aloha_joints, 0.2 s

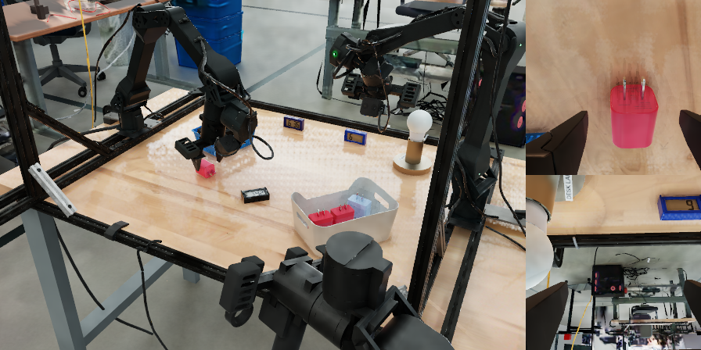R joints -15 87 62 -49 42 -111, 201 -202 167, 70 -2 -71, 2 100 -1, 80. L joints -13 121 85 -69 -1 4, -81 143 43, 8 25 -97, -95 32 0, 60. Camera -984 -504 647, 76 41 -50, 48 -88 0
[-0.228, 2.114, 1.490, -1.207, -0.021, 0.075, 0.76, -0.261, 1.523, 1.073, -0.860, 0.738, -1.938, 1.00]

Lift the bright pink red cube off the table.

[-0.228, 2.135, 1.464, -1.163, -0.020, 0.072, 0.75, -0.261, 1.523, 1.073, -0.860, 0.738, -1.938, 1.00]
